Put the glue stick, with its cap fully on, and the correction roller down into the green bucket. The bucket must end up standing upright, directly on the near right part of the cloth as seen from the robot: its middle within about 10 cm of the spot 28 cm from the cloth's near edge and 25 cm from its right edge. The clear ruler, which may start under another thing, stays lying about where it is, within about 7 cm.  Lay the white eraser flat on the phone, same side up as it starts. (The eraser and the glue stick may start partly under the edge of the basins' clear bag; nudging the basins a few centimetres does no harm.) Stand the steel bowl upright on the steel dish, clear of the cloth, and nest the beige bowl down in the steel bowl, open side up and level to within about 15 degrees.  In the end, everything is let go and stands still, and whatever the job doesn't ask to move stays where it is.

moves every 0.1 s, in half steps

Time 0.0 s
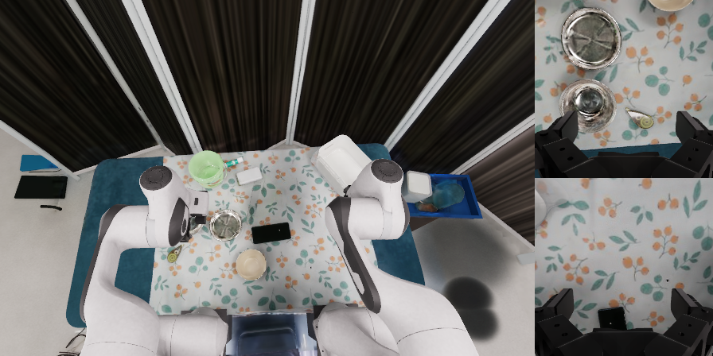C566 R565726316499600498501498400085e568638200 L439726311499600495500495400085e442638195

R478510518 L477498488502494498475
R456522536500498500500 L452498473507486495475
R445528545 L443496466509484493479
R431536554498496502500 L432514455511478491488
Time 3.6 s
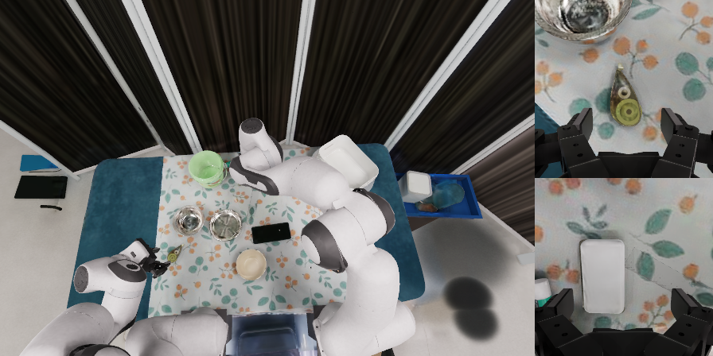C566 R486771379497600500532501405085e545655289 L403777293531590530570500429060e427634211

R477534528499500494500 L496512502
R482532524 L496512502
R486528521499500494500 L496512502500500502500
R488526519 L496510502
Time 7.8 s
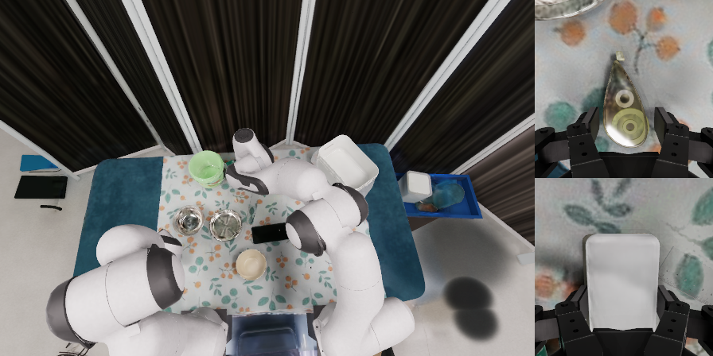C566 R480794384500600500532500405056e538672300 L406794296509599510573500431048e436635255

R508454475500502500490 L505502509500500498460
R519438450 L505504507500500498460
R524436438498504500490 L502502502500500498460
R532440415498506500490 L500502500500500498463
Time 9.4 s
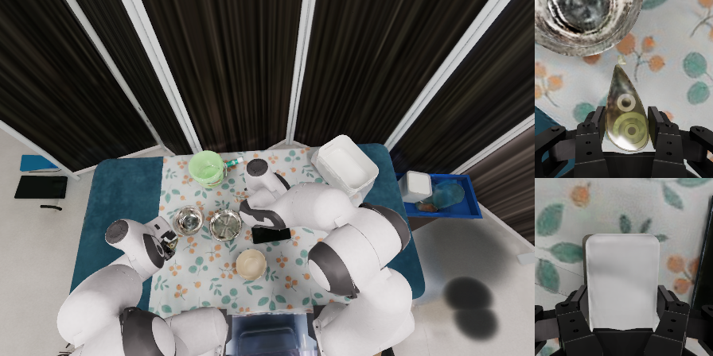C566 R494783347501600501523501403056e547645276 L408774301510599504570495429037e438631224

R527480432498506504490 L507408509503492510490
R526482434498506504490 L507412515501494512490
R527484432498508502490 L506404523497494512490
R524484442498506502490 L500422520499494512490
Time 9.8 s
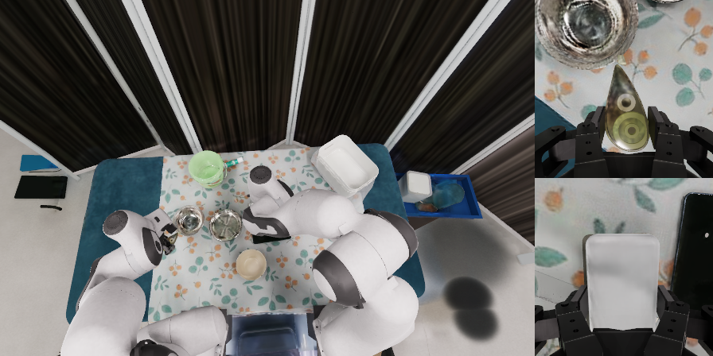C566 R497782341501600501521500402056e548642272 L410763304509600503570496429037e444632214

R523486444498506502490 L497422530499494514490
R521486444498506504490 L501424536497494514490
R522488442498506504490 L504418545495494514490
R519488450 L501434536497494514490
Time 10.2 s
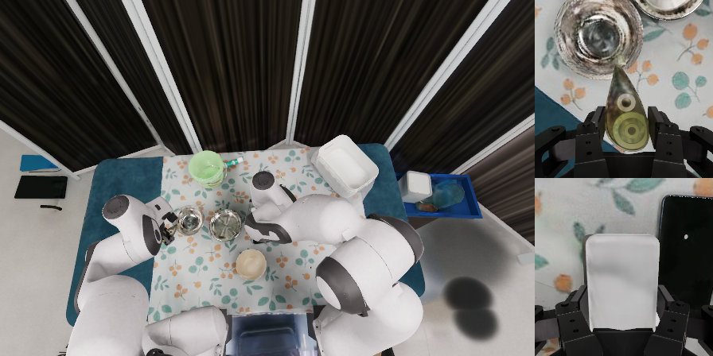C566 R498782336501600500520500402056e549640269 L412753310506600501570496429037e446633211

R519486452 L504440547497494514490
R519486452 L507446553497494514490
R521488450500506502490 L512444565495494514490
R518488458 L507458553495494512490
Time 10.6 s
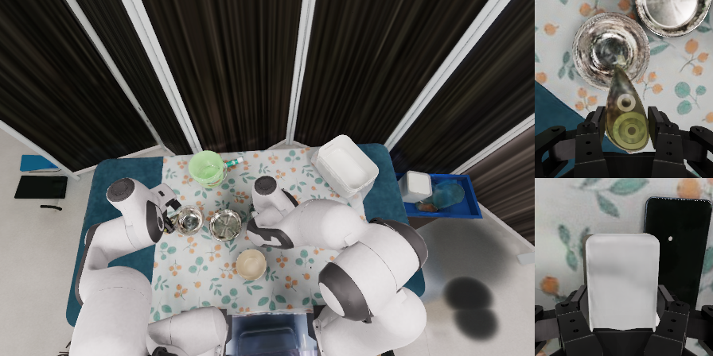C566 R500782332500600500519500402056e550639266 L415745318504600500570498429037e447632214

R518490458 L506466563493494511490
R516492459 L507474571493494513490
R516494457 L510474583493494513490
R514492461 L506480567493494513490
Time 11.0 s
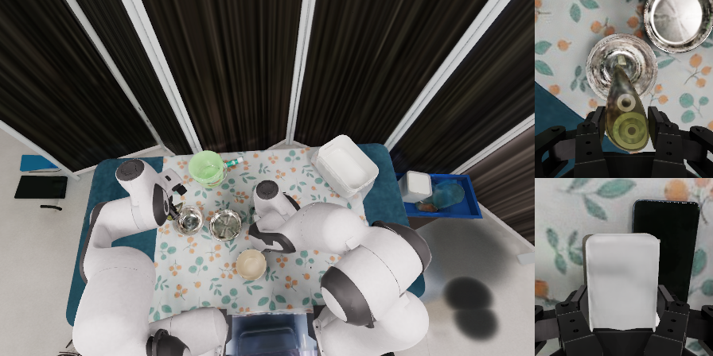C566 R501783329500600501518500402056e551638264 L418741327501600498570498429037e445631221

R514492461 L505486573493494511490
R514492463 L505490577493494513490
R514494461498506502490 L508490587493494513490
R513494465 L505492571495494512490
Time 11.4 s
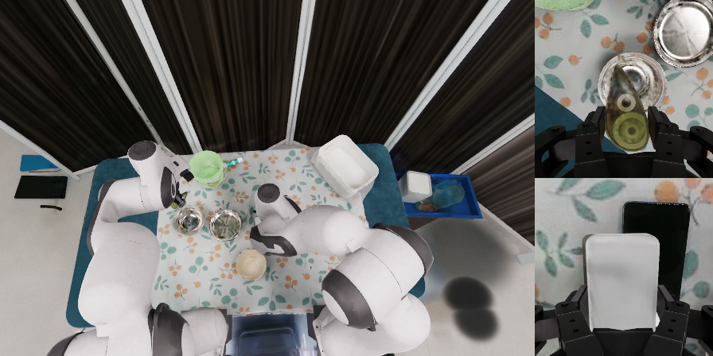C566 R502783326501600500518500402056e551637263 L422740338499600495570497429037e443631232

R513494465 L507496575495494512490
R511492467 L506500579495492514490
R511492465 L508502589495492514490
R511492469 L505500573497494512490
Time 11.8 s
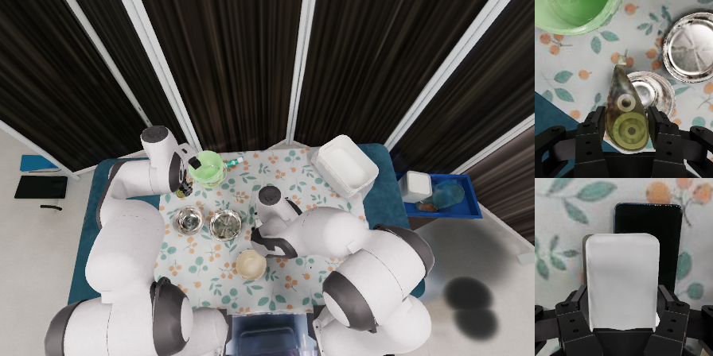C566 R503784324500600500517500401056e551637263 L425742348496600492570497429037e441632243

R511492469 L505504577495494512490
R511492469 L504508581495494514490
R511492467 L507510591495494514490
R509492469 L505506575497494512490
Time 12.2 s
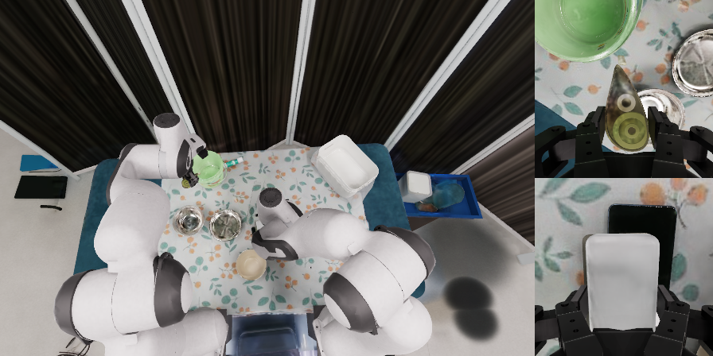C566 R504784323500600500517500401056e551637262 L428744359494599489570496429037e440634255

R509492471 L505512577497494512490
R509492471 L504516581497492514490
R509492471 L504518585497492514490
R509492473500504502490 L503512575499494512490
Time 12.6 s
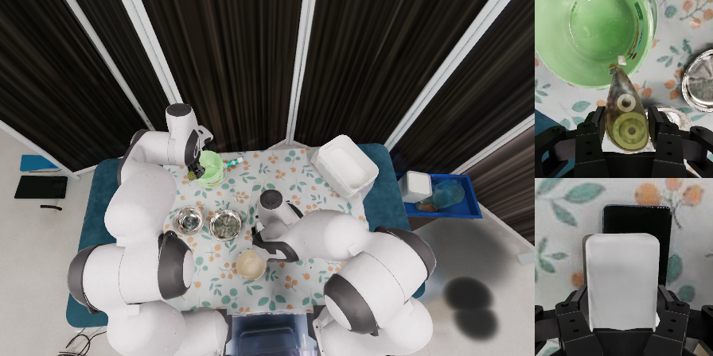C566 R504785321500600500517500401056e551637262 L432749368491599486570496429037e439639266

R508490475 L500516566499494512490
R508490477 L497514556501494512490
R506490478 L493510550501494510490
R506490478 L492506543501494510490
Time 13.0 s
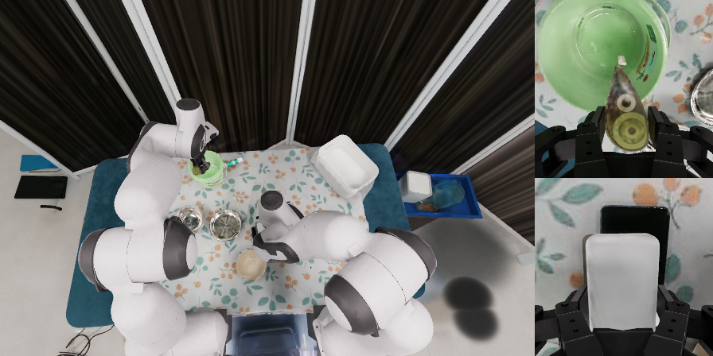C566 R504785321500600500517500401056e552636261 L434754375490598484570496429037e438643274

R506490478 L490500537503494510490
R506490480 L489496533503494510490
R505492486 L489494529503494510490
R505494494 L487492527503492508490
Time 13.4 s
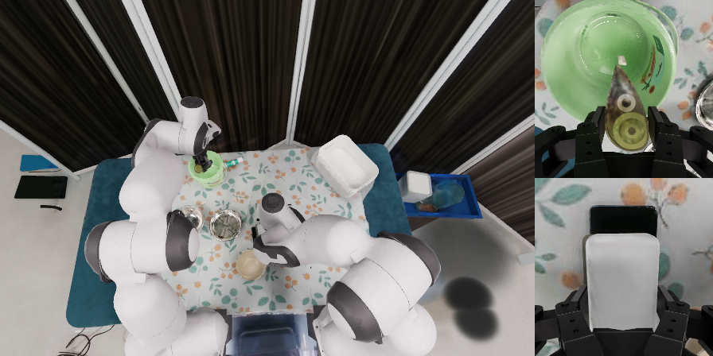C566 R505784318500600500515500401056e552635259 L435756378489598483570496429037e438646278

L487492527503492508490
L488492525503494508490
R500504504 L486490521503494508490
R500504504 L484486517505494509490
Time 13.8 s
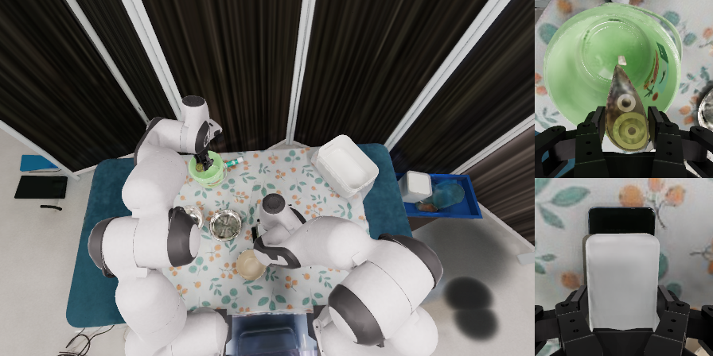C566 R505783318500600500515501401056e553635258 L435758380489598482571495429037e438648281

R500504504 L483482514505494509490
R500504504 L483480512505494509490
R500504504 L483478510505494509490
R500504504 L483480510505494509490
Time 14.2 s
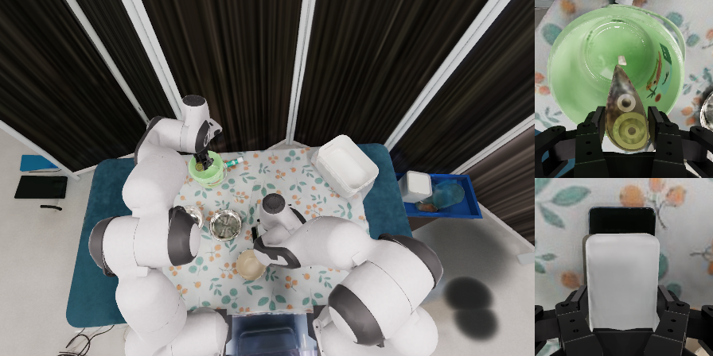C566 R505783318500600500515500401056e553635258 L435758381488598483571496430037e438648281

R500504504 L485482507503494508490
R500504504 L492486503502496504490
R498504502 L496492500
R498502504 L498496496
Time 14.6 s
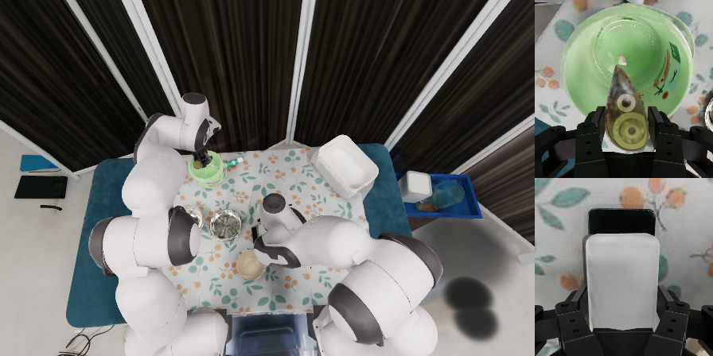C566 R505783318500600500515500401056e553635258 L433756383486598484573499431037e438648281

R496500504 L500498496
R496500504 L501498494
L500498496
L498498496
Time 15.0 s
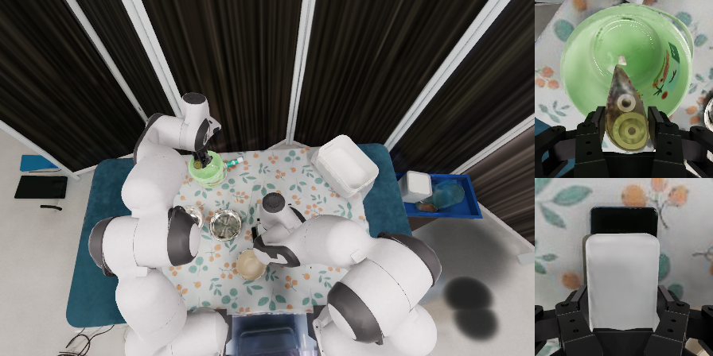C566 R505783319499600500515500401056e552635258 L433756382486598484573499431037e438648281

L498498496
L498498496
L500498496
L500500496
L500500496
L500502496
L500502496
hold
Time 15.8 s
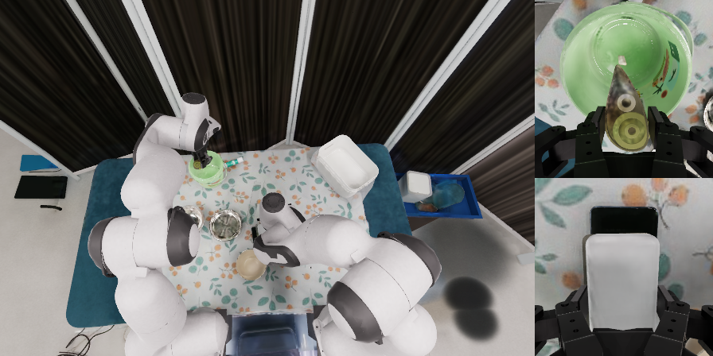C566 R505784319499600500515500401056e552635259 L433756382486598484573499431037e438648281

hold
hold
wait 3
L498518502495502506490
L496536502491502511490
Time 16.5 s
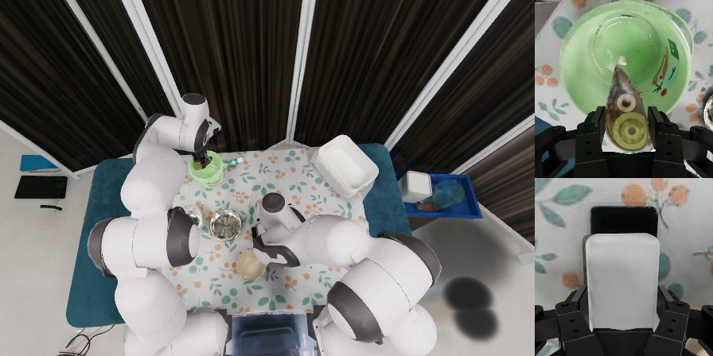C566 R505784319499600500516500401056e552635259 L433756381485597483572499431037e438648281

L498564502491500511490
L501590506491498507490
L503598510495498506490
R500518498 L500600516
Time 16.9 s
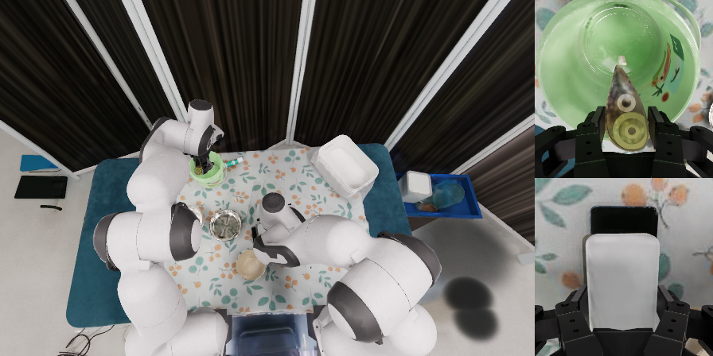C566 R505784318499600500516500401056e552636259 L433766379482596479572498430037e438651284

R498536498 L498598520
R498546498 L498584520
R496550502 L498572518
R497544506 L500556518
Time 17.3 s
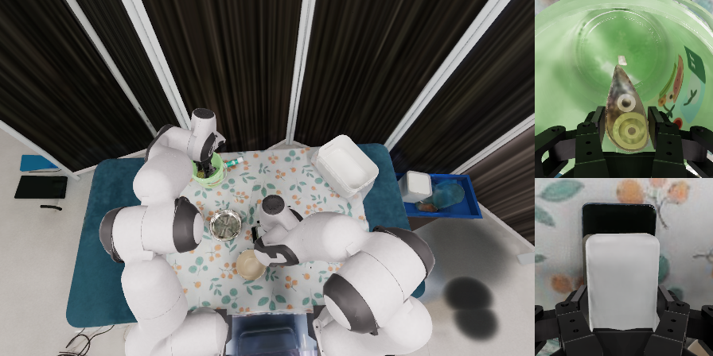C566 R505788317500600499516499401056e551637262 L433776379482596478572498430037e438655289

R497534508 L500546518
R497522510 L500536518
R495512512 L500532518
R495508512 L498526518
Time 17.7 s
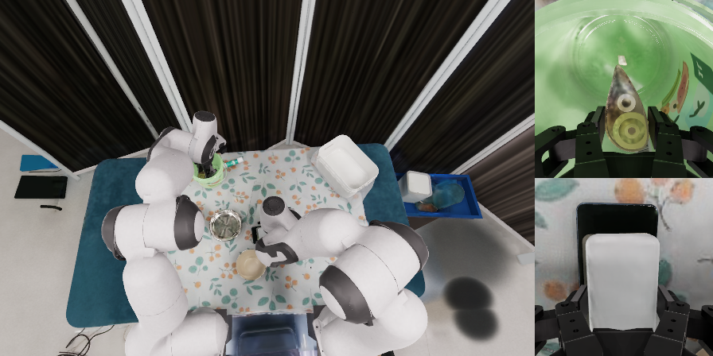C566 R505791317500600498516498401056e550638266 L433780380482596478572498430037e438657290

R495504510 L498522518
R495506510504502500522 L498520518
R495506508504502500522 L500520518
R495506506504502500522 L500518516502498502514
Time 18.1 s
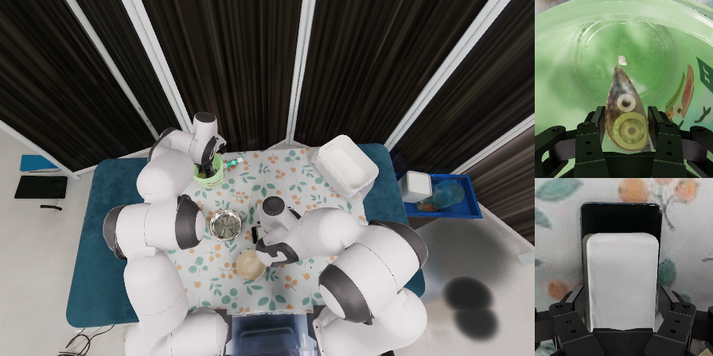C566 R505792318499600499516499401068e550639266 L433781380481596479572499431037e438657291

R496504504502502500515 L501514512500498500507
R498472502500502500506 L501506512500498500507
R498440502 L499500510
R500438500 L499498506
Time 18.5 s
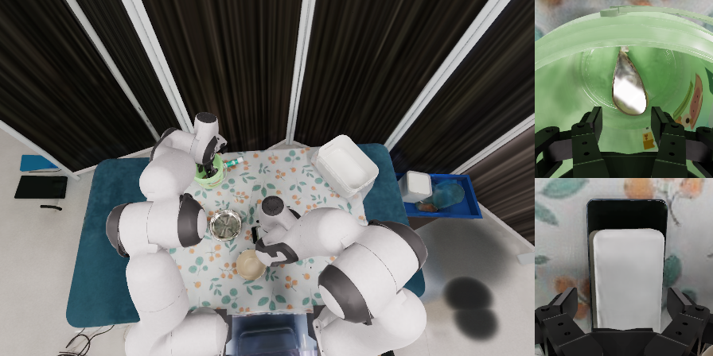C566 R504790319499600501514501401078e550638265 L433783382481596480572500431044e438659292

R487412513498490498460 L500464502
R473394526498480498460 L500432498
R453390548498470500463 L501392494
R436394564496462500473 L501356486
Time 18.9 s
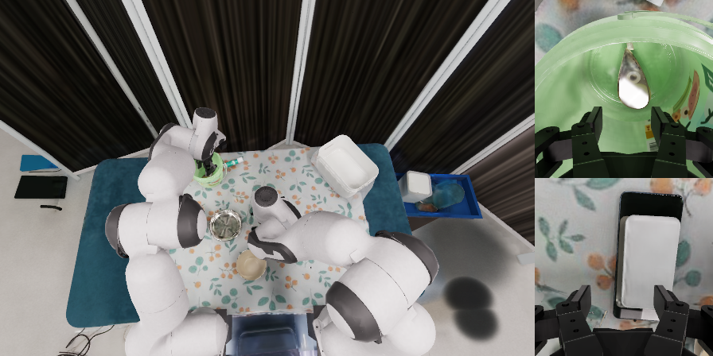C566 R498777326500600503523503403051e552636259 L432776385480596481573502432044e438657291

R434414564496462502482 L493362463497502494500
R436434560494464501492 L486384440497502488500
R441452553492466501500 L477412423497504486500
R441464551490468499500 L463450400498504482495
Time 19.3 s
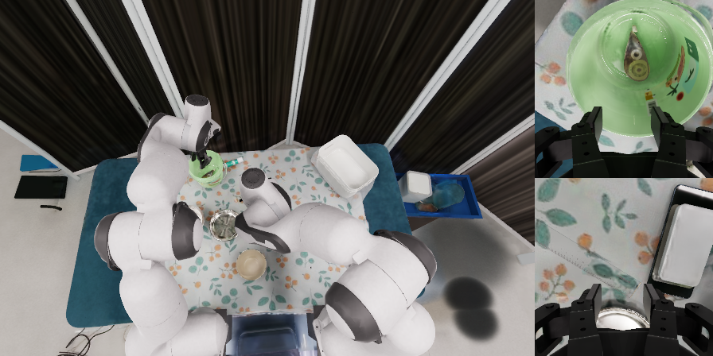C566 R489766336499600505538505408038e551636260 L429759383482597482574502432043e438650283

R439470552490468499500 L457474383496504478495
R436470556492466499500 L454486377498504476500
R436470558492466499500 L454496377502504476500
R434470560494466497500 L455500379506504476500
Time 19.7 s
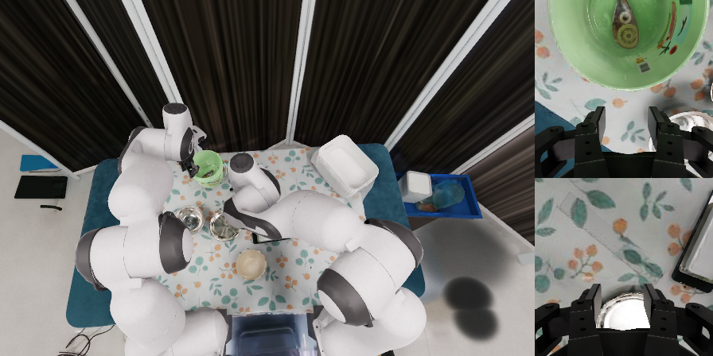C566 R480761345498600504550505414038e548639266 L421758371490598481574494433038e435644274

R434470560494466497500 L461502380506504476500
R432470562494464497500 L463508382508506477500
R432470562494464497500 L465512384508506477500
R432472564494464499500 L467516386508506477500
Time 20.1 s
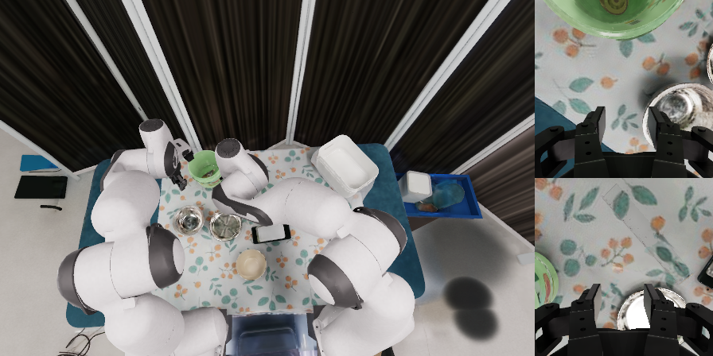C566 R470757355498600504562505422038e544644273 L413761358500599483573489433038e433639266

R430474564494464499500 L474532395508504477500
R430476564494466499500 L479544406508504479500
R434478560492468497500 L488550416508504481500
R447482545492472497500 L496540433507506485500
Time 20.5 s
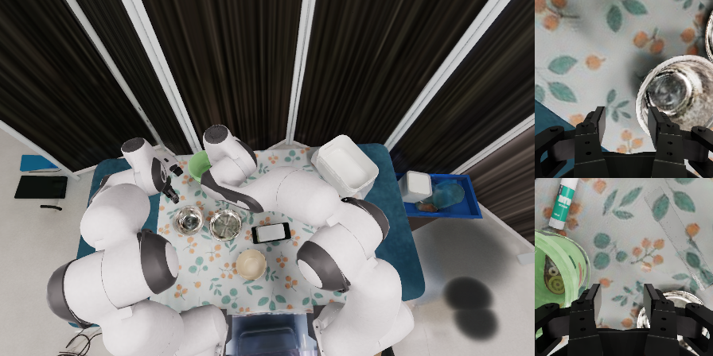C566 R461755365497600504572505431038e540650281 L407768347509599485572484433038e431638262

R452488538494476499500 L505522452507506489500
R459492532494478499500 L511506469507506493500
R465492527494480499500 L514496479505504494500
R470492521494482499500 L514492483505504494500
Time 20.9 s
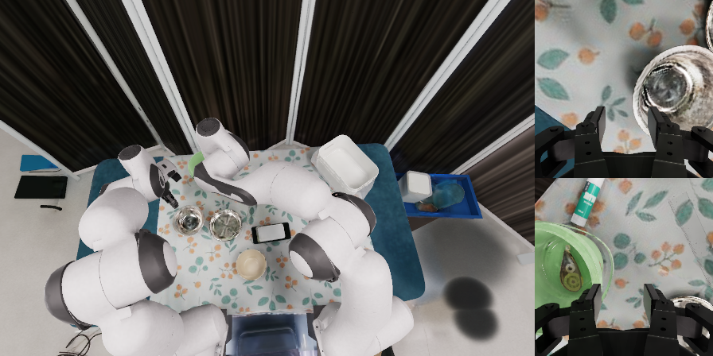C566 R456755370497600504577505436038e537656286 L406771344510598486572483433038e431638262

R474490518494484499500 L514492483505504494500
R479488514494486499500 L514492483505504494500
R481486510494486499500 L512492483504504496500
R481486508494486499500 L507494485
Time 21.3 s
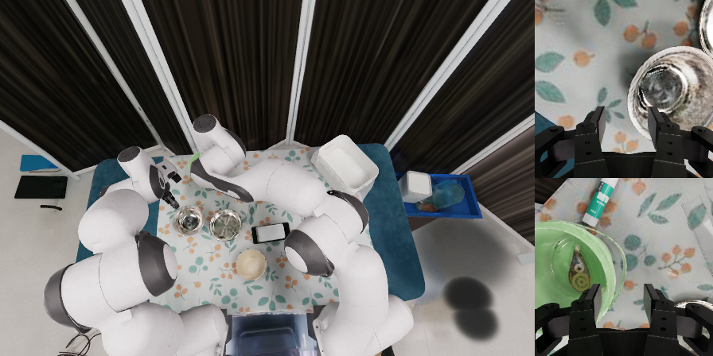C566 R453756373497600504579505439038e534660288 L408770343512598487570482431038e431637260

R483486508494488499500 L505494488
R485486507494488499500 L503498494
R490486503494490499500
R494486497494490499500 L500502504
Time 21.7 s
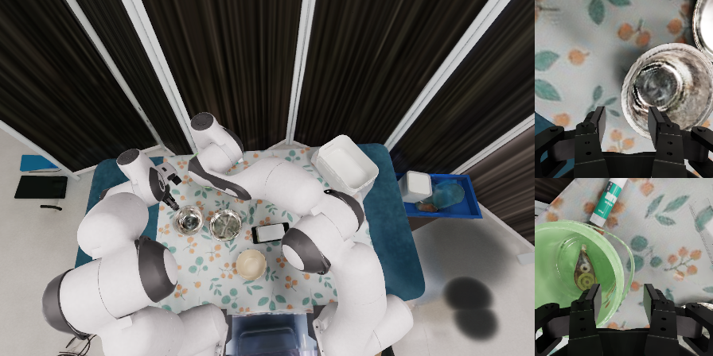C566 R451756375497600504580505440038e533662290 L408769342512599488570483431038e432636258

R496484496494490499500 L500504504
R499484492494490499500 L498504504
R499482492494492499500 L498504504
R499484494496494502500 L498504504
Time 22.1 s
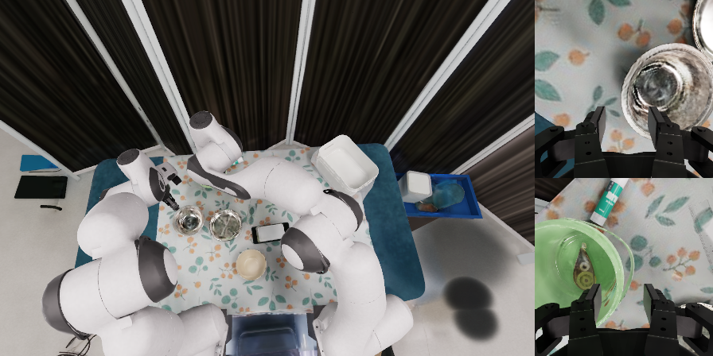C566 R451755375498600503582503442038e533663290 L408769342512599488570483431038e432636258

R499490494 L498504504
R500496496 L500504504
R502500496 L500504504
R504500496 L500504504
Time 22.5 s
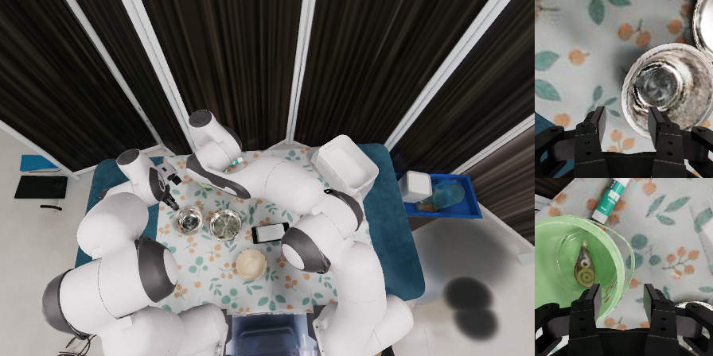C566 R451754375498600502582503444038e533662290 L408769342512599488570483431038e432636258

R502500496 L500502504
R500502496 L500502504
R499502494 L499500506
R499502494 L497500506
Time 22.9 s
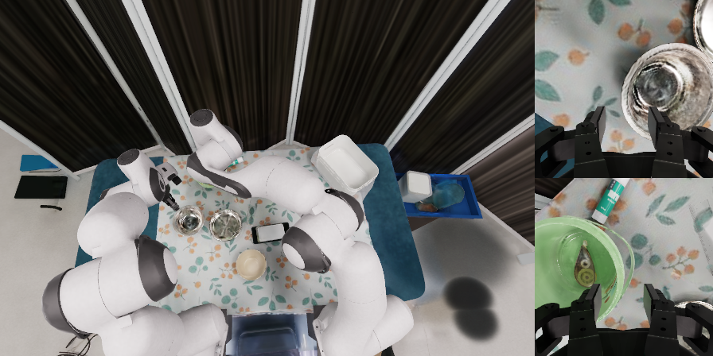C566 R451754375497600502582503443038e533662290 L408769342512598488570483431038e432636259

R500502496 L500500504
R502502496 L500500502
hold
hold
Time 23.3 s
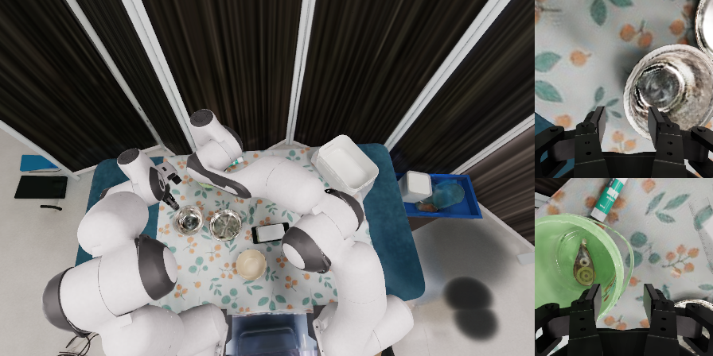C566 R451754374497600501582503443038e533662290 L408770342512599488570483431038e432636259

hold
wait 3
R498526502
R496556504
R495566506
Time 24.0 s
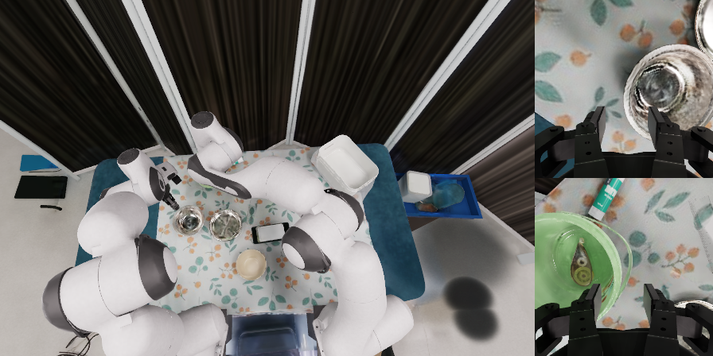C566 R451757374497600501582503443038e533663291 L408770342512599488570483431038e432636259

R495578510
R493582511
R493568513
R493556513
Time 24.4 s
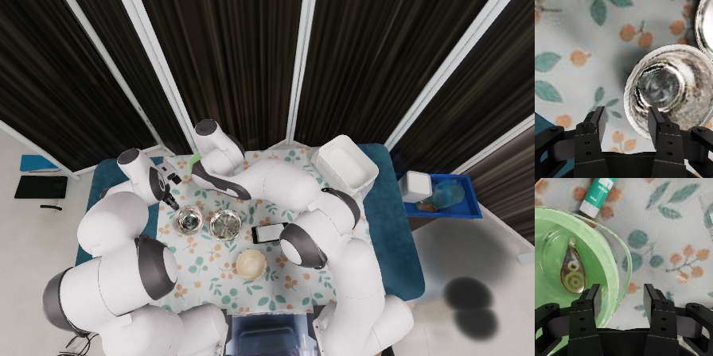C566 R451768373496600499582503443038e532666293 L408770342512599488570483431038e432636259

R493534513504500498491
R493518513504500496491
R493510513506498497485
R493506515506498497491
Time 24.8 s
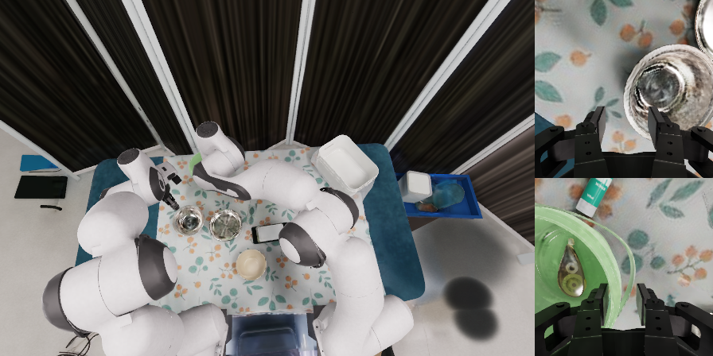C566 R451770373496600499582502443023e532667294 L408770342512599488570483431038e432636259

R493506515506498497474
R493508515506498497480
R493506513506500497484
R493506513504500498490
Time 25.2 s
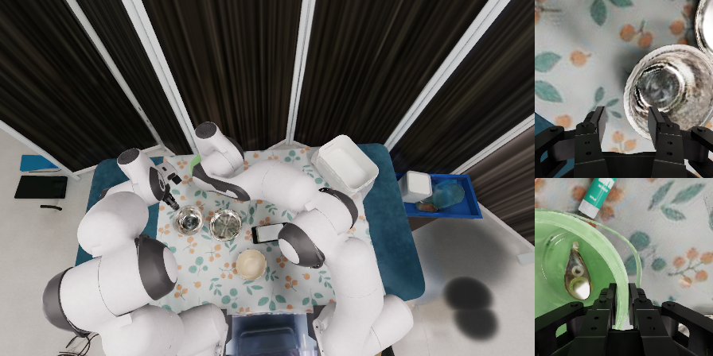C566 R451770374497600500583503444010e532667293 L408770342512599488570483431038e432636259

R495490512502502500490
R497472510502502500490
R504444504 L502524496
R508416499 L507548493
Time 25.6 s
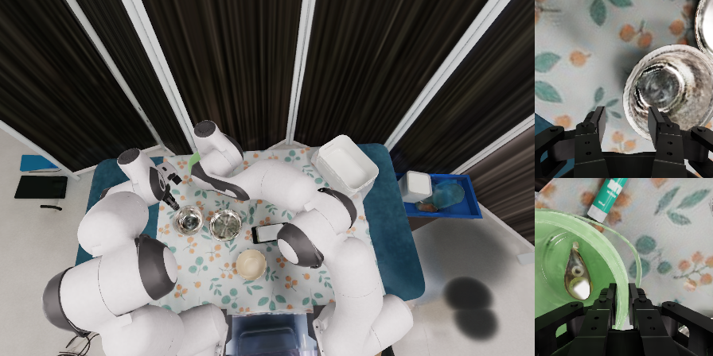C566 R450768376496600503583504444010e531667293 L408770342512598487570482431038e431637260

R515400489 L509568491
R541404472496496498490 L509574493
R564414456494494497490 L509572495
R586430444492490497490 L506566497
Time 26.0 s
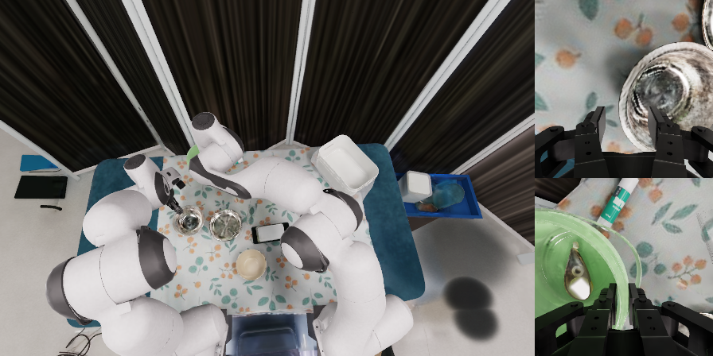C566 R452756377497600505584505445010e534662290 L410779340513598486570481431038e430639264

R603450430490490499490 L504550500
R610460420490488499490 L502538500
R613468414492486501490 L502530502
R583474428494490503490 L502520502
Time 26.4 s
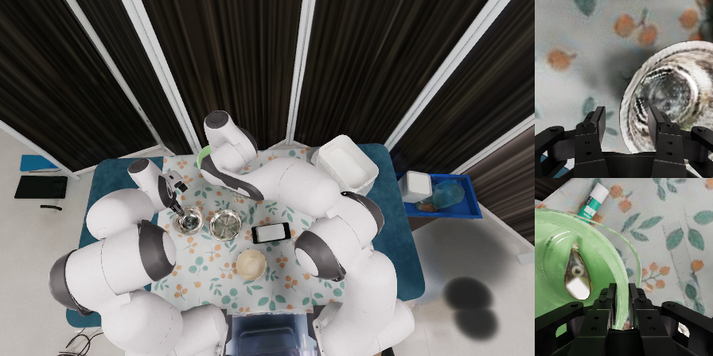C566 R466752373499600503587503450010e541653285 L410784340513598485570481431038e429641268

R581478425496490504490 L502514504506498503491
R583482426496490504490 L502510504504498502491
R592484420496488504490 L502508504504498502494
R575486433496490504490 L502508502
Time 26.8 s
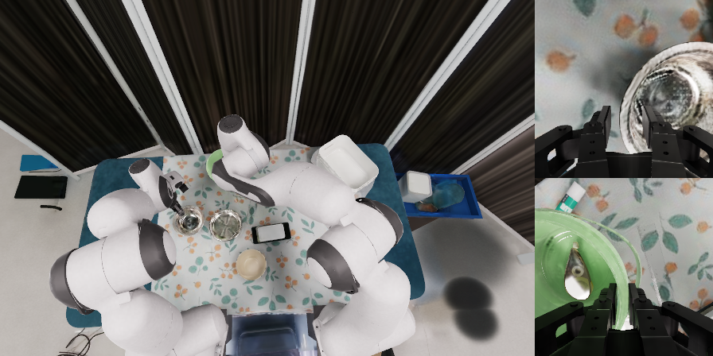C566 R476750367499600502589502455010e546646278 L410785340513598485569481431029e429641268

R581486431496490504490 L500508502504498502491
R583486430498490504490 L500508502504498500491
R594488425498488504490 L500506500502498500494
R575488435498492504490
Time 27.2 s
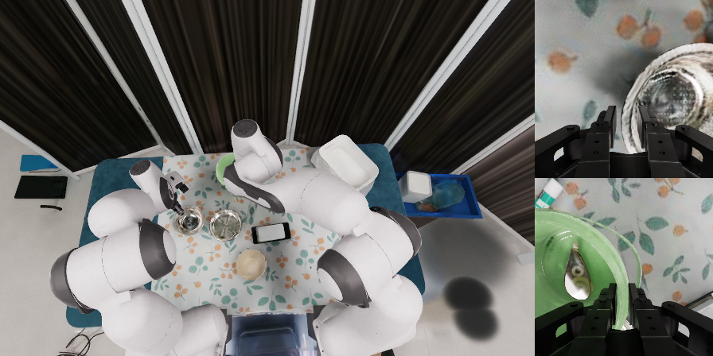C566 R486750362499600502591502460010e551641272 L410786340512598487570482431020e429641268

R579490433498492504490 L500502500502498500480
R581492431498490504490 L500500500502500500480
R591494426498488504490 L500500500500500500484
R574494437498492504490 L500500498500500500489
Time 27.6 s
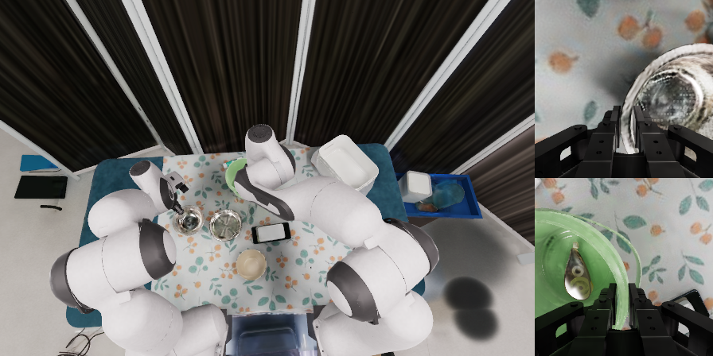C566 R497749357499600501594501465010e554637265 L410786340512598487570483431011e429641268

R579494435500492504490 L500500498500500500489
R583496434500490504490 L500500498500500500489
R593498429500490504490
R576498439500492504490
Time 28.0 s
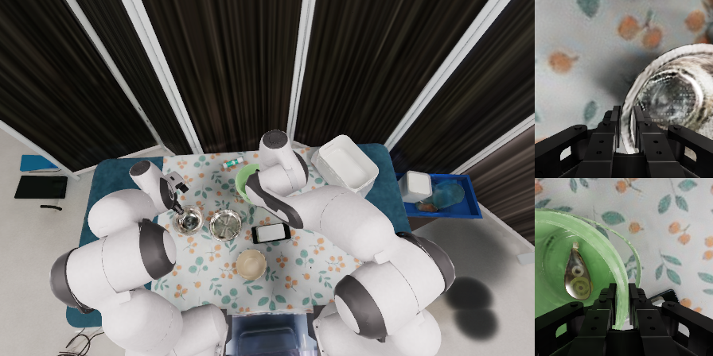C566 R507749352498600500595502470010e557634258 L410786340512598487570483431011e429641268

R580498437500492504490 L500490498
R583500436500492504490 L500480498
R593502433500490504490 L500470498
R574502441500494502490 L500470498
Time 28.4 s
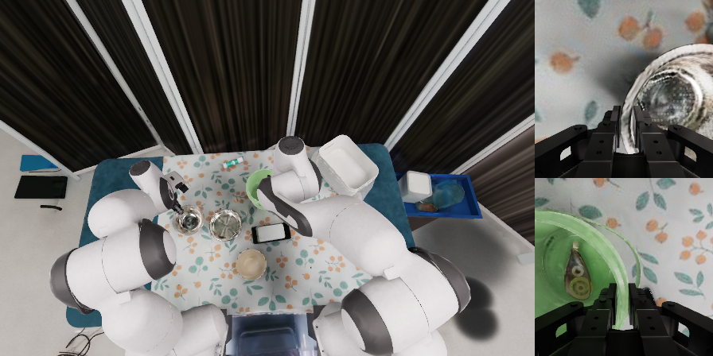C566 R517750348498600500597502475010e559632251 L410786341512599488570483431011e429641268

R576502439502492502490 L518454496
R578504437502492504490 L537442493
R589506432502490504490 L553428489
R572504441500494504490 L546438486
